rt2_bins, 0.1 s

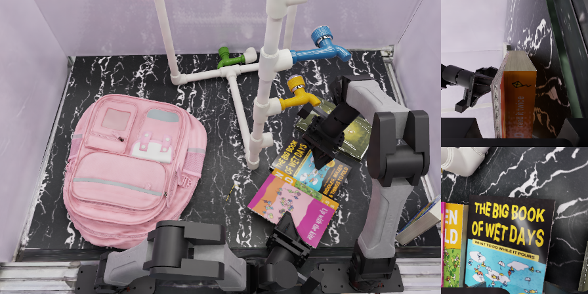R 321 -253 35, -18 44 -88, 82 -43 -38, 74. L 144 -128 41, 81 -56 -19, -15 12 -98, 30. Camera -175 17 953, 51 2 -86, 0 -100 -3

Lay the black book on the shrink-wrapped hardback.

0 127 128 126 128 128 128 0 128 128 128 128 128 128 255
